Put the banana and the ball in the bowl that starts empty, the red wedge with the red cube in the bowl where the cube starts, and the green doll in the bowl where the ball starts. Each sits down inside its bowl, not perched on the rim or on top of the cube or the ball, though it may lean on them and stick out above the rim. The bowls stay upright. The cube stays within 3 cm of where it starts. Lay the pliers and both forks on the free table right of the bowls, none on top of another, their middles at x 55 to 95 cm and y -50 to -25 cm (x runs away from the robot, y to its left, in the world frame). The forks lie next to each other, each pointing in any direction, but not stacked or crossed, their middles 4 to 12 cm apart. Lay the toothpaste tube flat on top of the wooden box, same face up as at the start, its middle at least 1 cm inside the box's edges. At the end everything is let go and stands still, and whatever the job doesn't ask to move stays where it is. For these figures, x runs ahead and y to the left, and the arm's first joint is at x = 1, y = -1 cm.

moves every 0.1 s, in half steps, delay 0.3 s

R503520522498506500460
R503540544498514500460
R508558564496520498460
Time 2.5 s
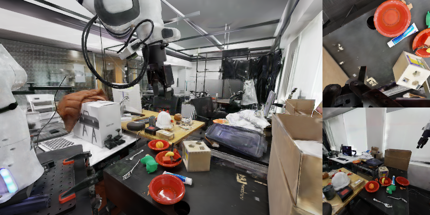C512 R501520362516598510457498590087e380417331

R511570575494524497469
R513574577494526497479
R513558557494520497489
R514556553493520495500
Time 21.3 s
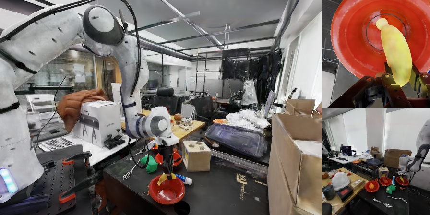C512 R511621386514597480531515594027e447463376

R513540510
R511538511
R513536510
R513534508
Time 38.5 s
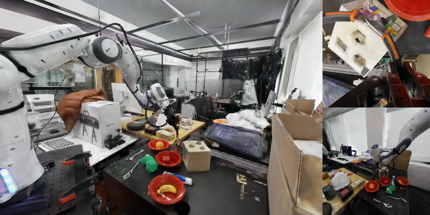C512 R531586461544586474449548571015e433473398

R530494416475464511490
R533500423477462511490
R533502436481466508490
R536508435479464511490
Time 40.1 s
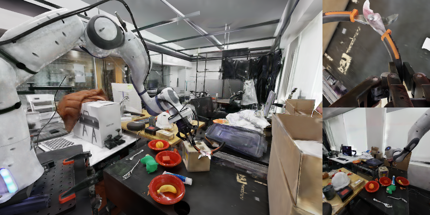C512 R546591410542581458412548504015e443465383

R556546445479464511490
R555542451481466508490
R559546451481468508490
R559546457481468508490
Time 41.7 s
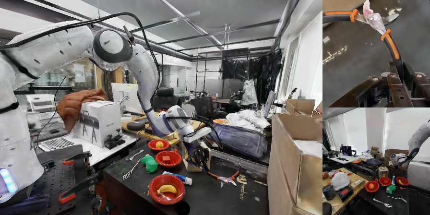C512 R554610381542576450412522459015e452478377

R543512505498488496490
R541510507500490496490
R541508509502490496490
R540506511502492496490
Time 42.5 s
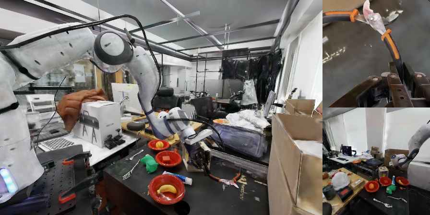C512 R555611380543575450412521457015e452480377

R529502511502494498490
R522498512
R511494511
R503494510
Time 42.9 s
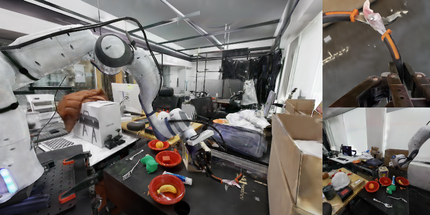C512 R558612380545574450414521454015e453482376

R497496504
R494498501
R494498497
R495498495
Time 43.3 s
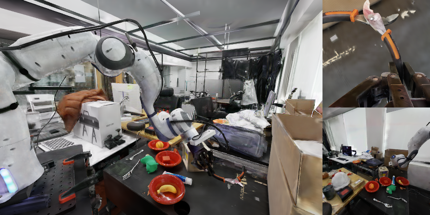C512 R561612381546575452415522453015e454483376

R495498495
R495498495
R494498497
R494498499
R494498499
R494498499
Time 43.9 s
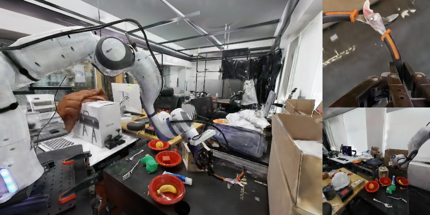C512 R561612381546575452415522453015e454483375

R496498497
R496496497
R496496497
R498496498
R498496498
R498494500
R498494500
R503506488496498500490
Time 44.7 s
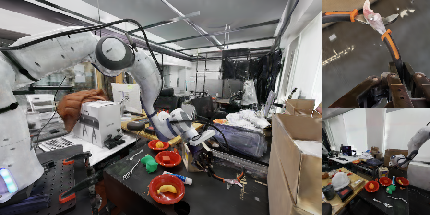C512 R560612381546575452414522453015e454483375

R507518473494494503490
R517538454491486507490
R525554437487480510490
R526554447489482507490
R532566450489478507490
R541574459489474507490
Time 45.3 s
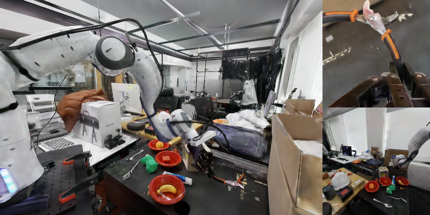C512 R560613377545574450415518450015e454484374

R543568473493476505490
R544572479493476505490
R542572483495478505490
R541566489496480502490
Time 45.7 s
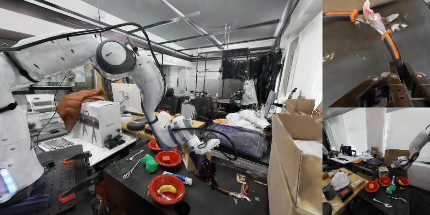C512 R560620367544573448419507442015e456488371

R538562495498482500490
R534558502498484500490
R531552506500486498490
R529546511502488498490
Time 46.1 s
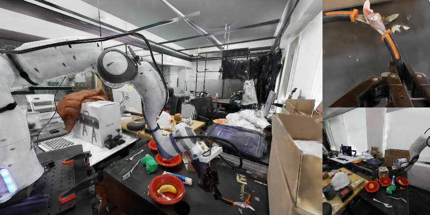C512 R562627363545573447423500436015e458495369

R527544511502492496490
R527538509503492496490
R525536509503494496490
R523534507503494496490
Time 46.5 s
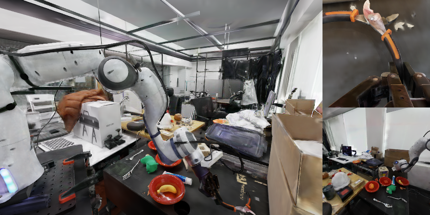C512 R563632362545572448426498433015e458500368

R523532507503494496490
R521532508503494496490
R521530508503496496490
R521528508503496496490
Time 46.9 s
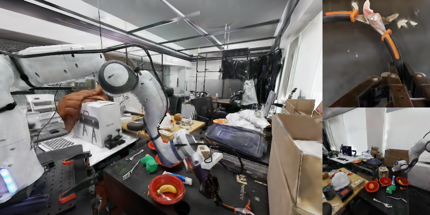C512 R564634362546572448426498432015e458503368

R521526506503496496490
R519522506504496498490
R519522506504496498490
R519520506504496498490
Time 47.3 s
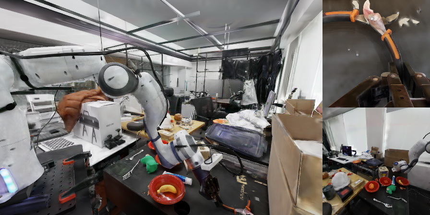C512 R564635362546572448427498432015e458505368

R517522506504496498490
R515520508504496498490
R515514508504498498490
R513506508
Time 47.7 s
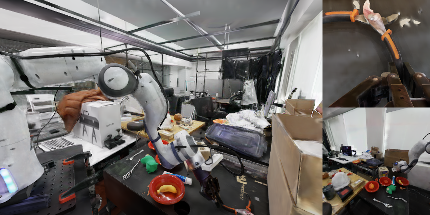C512 R565636362546572448427498432015e458506368

R511498507
R507494505
R502494502
R498496498
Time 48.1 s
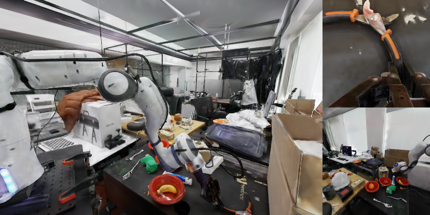C512 R566639363547572449428499431015e458510367

R496498497
R494500497
R494500499
R494500499
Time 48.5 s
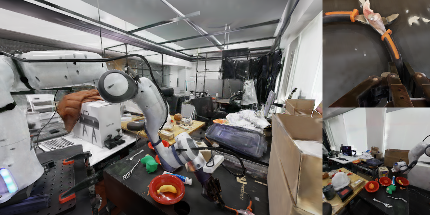C512 R567638363548572450428500431015e458510367

R494500499
R494500499
R494500499
R494500499
R496498498
R496498500
R498496500
R498496502
R500494502
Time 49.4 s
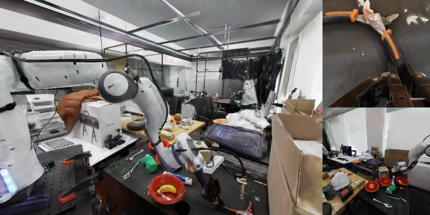C512 R567639363548572450428500431015e458510367

R500494502502500500521
R500494500500500500521
R498496500500500500521
R496500498500500500512
R494504499
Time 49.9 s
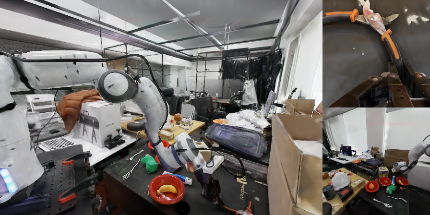C512 R567638363548572450428500431019e458510367

R494506499
R498504500
hold
hold
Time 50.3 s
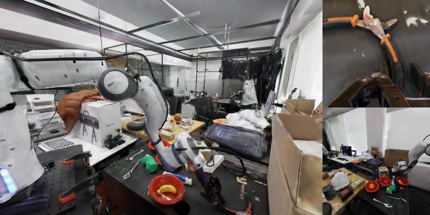C512 R567638363548572450428500431036e458509367

hold
R493486511
R482472520
R463450541507506495500
R445430559515512492500
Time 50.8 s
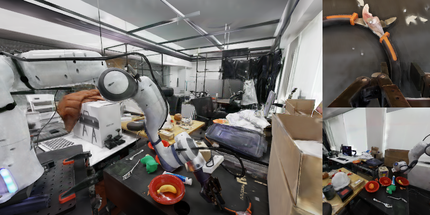C512 R566638363548572450428500431036e458508368

R435426566521516491500
R429428565525520491500
R430436555523520493500
R432444551525522493521
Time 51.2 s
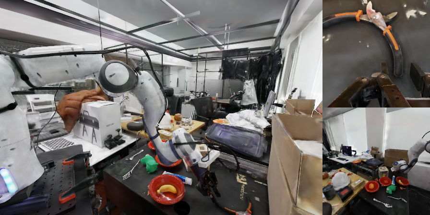C512 R563633370548574453426506433036e457501371

R434448550527524493521
R441456545525522493518
R444456551527524493508
R442456557529526492500
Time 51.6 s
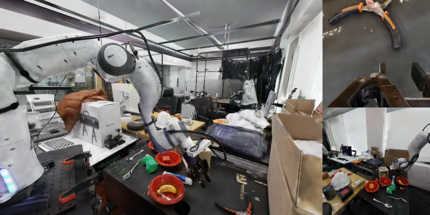C512 R554624381547577458420518443044e454488377

R451462548525524493500
R450462554528526495500
R449462559530528494500
R458468549524524495500
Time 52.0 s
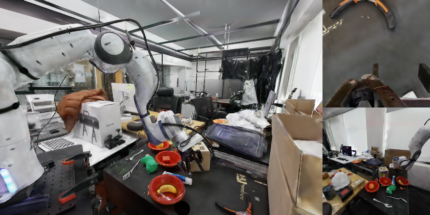C512 R546618389547581464415530457057e451479379

R456466556526526495500
R455466564530528494500
R464472553524524497500
R463470557526526497500
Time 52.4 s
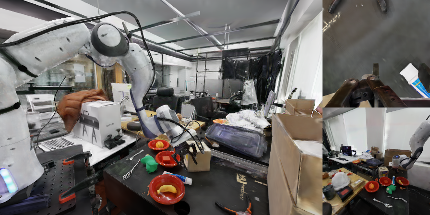C512 R540614398545584470412538473057e447472381

R459470563528528497500
R466476554524524497500
R463476561526526499500
R462474569528528499500
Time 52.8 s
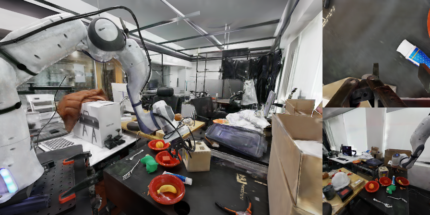C512 R534610406544586476410543491057e444467383

R471480558524524499500
R469480564524526501500
R466480573528528501500
R473484562522524501500
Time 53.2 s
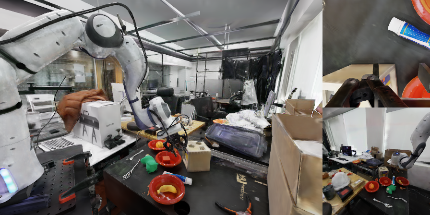C512 R529607415543589482411545509057e441464385

R472486568524526501500
R471490578526528501500
R478492565522524501500
R479498573525526503500
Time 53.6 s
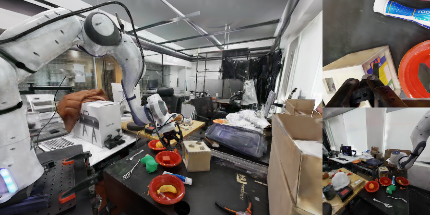C512 R524604425541590489414543527057e438462386

R482500581527528503500
R489502572523524503500
R495510579523526503500
R503520590525528503500
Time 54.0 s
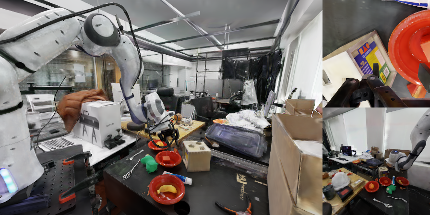C512 R520603435539592495418537544057e436461388

R508524586523524503500
R517540591525524503500
R523554594527526503500
R529556587523524503500
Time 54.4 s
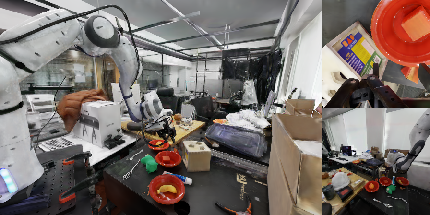C512 R516603444537593501425529560057e435462390

R537568586523524505500
R541572586525524505500
R544568577523522505500
R546566567521520504500
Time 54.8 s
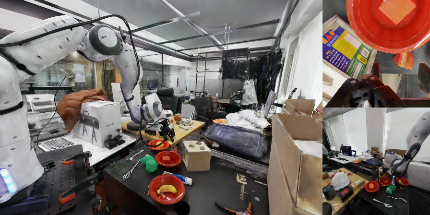C512 R516607454535593507434520572057e437469393

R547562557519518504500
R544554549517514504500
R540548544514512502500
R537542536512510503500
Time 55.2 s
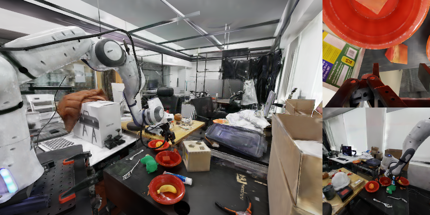C512 R519614463534593512442511581057e439479395

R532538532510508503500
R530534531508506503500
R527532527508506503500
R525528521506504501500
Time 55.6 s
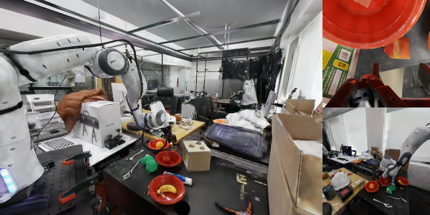C512 R522619466534593515447506585057e441486395

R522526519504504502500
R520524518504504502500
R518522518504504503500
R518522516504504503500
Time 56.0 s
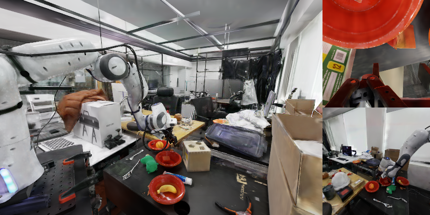C512 R524621468534593517449503586057e442490394

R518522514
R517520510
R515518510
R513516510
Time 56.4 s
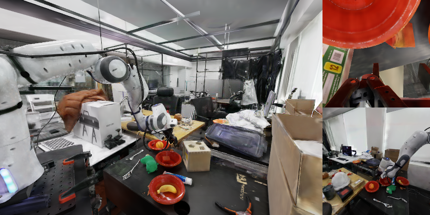C512 R525622470534592518450501587057e442492394

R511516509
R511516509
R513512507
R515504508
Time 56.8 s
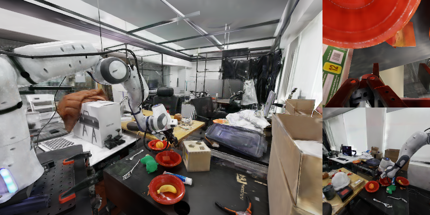C512 R525623470534592518451501587057e443494394

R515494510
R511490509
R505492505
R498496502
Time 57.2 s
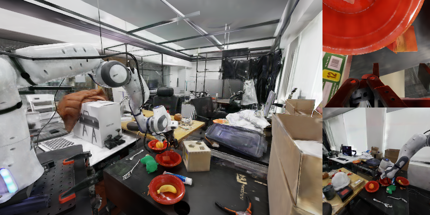C512 R526626470533593518452500588057e443497393

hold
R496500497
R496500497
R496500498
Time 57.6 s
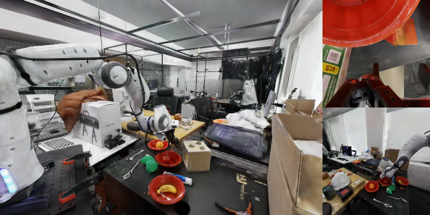C512 R527625471533593519451500587057e444497393

R496500498
R496500498
R496500498
R496500498
R498500498
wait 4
R498500498497494504500
R496500500495490509500
R495502505494484515500
R499498506494480519500
R507496507496482517500
R513496508498486514500
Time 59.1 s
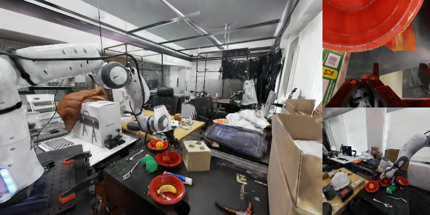C512 R525626471530594517448501585057e444497393

R515500508499490510500
R513504510501492508500
R513508510503494506500
R515508508502496504500
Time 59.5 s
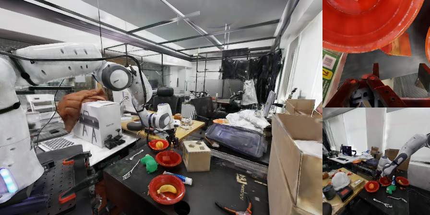C512 R523625471520597516440499580057e447497389

R517506508
R517504506502498502500
R517502506
R517502504
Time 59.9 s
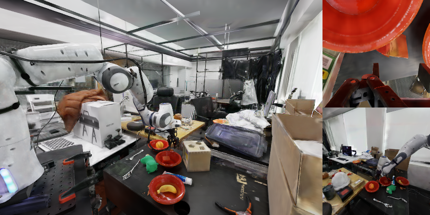C512 R522626471516597515437498578057e448499388

R514502502
R508502503
hold
R496500502
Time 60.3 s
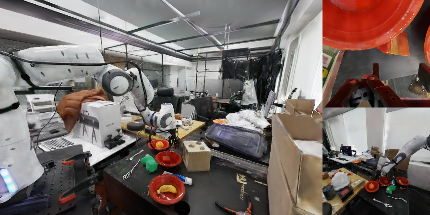C512 R524626472515597516437497578057e448501387

R496498502
hold
hold
hold
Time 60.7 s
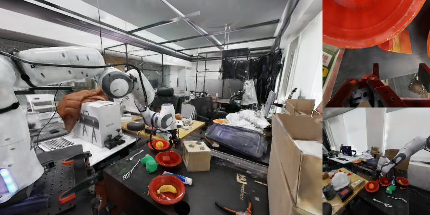C512 R525627472515597517437496578057e448503387

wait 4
R500498496
R502498496
R502498496
R502498496
R502498496
R502498496
R502498496
hold
hold
hold
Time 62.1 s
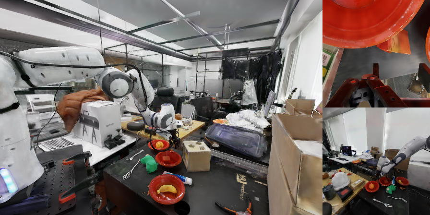C512 R525627472515597517437496577057e448503387

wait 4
R498514500
R500528502
R502528504
R503536506
R507540507
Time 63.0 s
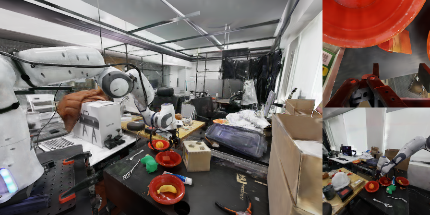C512 R525627472515597516437497577057e448503387

R509538509
R512536513
R514534512
R514528514
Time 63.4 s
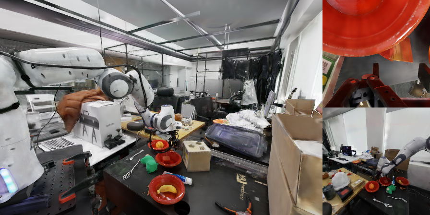C512 R523630471515598515437498577057e448504387

R514526512
R514526512
R513524510
R511524509
